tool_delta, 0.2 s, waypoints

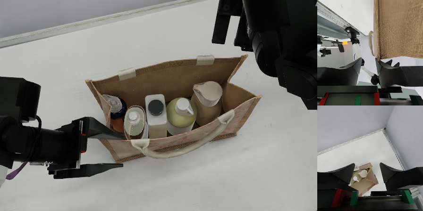R 161 452 318, 10 54 84, 99 0 -12, 88. L -86 552 108, 70 71 3, 0 -5 100, 45. Camera 818, -1 94 34, 100 1 0

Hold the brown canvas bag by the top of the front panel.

R500500500 L513512523502501498499
